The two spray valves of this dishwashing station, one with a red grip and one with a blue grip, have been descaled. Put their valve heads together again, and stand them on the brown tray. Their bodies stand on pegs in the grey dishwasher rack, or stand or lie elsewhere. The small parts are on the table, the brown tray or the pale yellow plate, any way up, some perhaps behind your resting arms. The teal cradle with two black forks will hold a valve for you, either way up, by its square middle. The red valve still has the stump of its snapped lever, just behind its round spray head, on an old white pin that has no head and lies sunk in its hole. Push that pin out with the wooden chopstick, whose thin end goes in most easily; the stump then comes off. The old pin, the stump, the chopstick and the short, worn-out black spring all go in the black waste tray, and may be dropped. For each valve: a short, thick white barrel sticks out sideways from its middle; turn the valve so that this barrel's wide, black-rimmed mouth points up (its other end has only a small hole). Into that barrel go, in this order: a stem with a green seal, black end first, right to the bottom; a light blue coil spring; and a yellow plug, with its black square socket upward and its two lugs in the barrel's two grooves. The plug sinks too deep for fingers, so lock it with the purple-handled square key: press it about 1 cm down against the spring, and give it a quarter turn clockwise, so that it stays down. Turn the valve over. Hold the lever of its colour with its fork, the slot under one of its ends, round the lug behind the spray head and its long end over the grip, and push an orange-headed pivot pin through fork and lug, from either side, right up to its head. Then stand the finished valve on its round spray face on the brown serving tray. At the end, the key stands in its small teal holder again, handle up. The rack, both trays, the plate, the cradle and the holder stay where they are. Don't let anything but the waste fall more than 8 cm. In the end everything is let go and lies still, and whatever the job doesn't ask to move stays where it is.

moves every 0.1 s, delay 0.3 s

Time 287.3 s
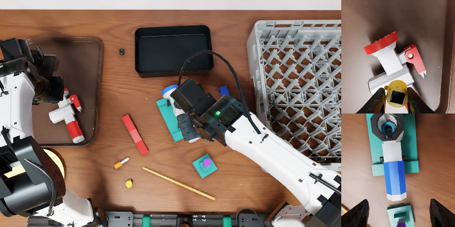C570 R516689313489596527594501535056 L416694337497597526600502501019

R507506485499483502500 L538490496501512499500
R508507482499481501500 L545489496501514499500
R505505486499485502500 L533490497501511499500
R505505486500485502500 L531490496501510499500
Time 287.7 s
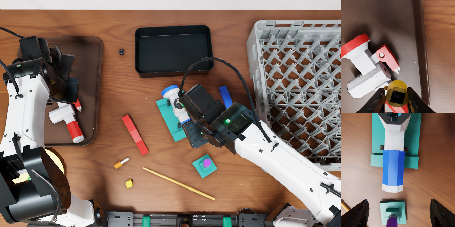C570 R519690309485595526587501550056 L429692336501597526599502488019

R506506485500484502500 L536491495501511499500
R508507482500481502500 L544489495501513499500
R505506486500485502500 L533490496501509499500
R505505486500484502500 L531491496501508499500
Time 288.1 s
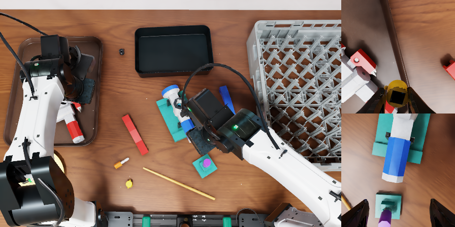C570 R521691305481595524579500561056 L441690336504597525597502475019

R505505485500483502500 L535490497501509499500
R507505483500480502500 L543488496502512499500
R505505486500484502500 L532487499503508499500
R505505486500484502500 L530484502504508499500
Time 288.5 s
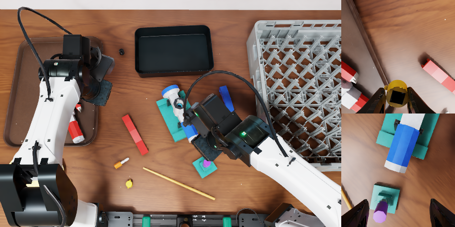C570 R523692302478595522570499572056 L453689334507597523593502464019

R505506484500483502500 L534482504504509499500
R506506483501481502500 L542479507505511499500
R505505485500484502500 L534480509505508498500
R505506485500483502500 L533483509504508498500
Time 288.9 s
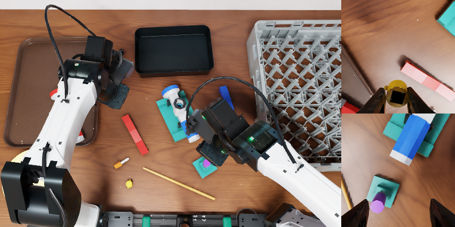C570 R525692299475595520559498581056 L464689332510597521589501454019

R506508483500482502500 L537486509502508499500
R507509480500481501500 L545486509503510499500
R505508482499483502500 L537487509503508499500
R504512483498484502500 L535488507503508499500
